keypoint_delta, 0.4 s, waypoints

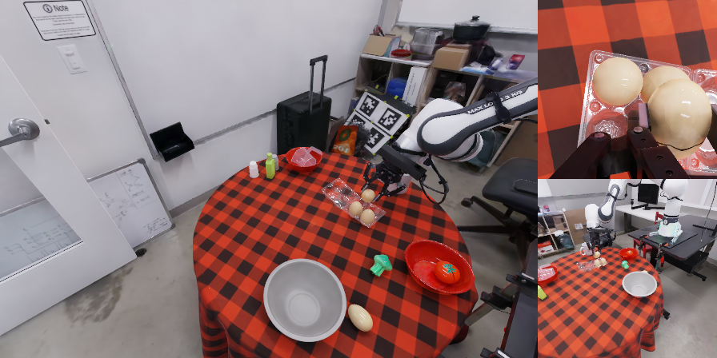R 316 572 602, -48 87 -12, -68 -29 67, 43. Camera 674, -3 63 78, 100 5 0

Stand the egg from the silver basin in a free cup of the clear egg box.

R515498521463483528520506475
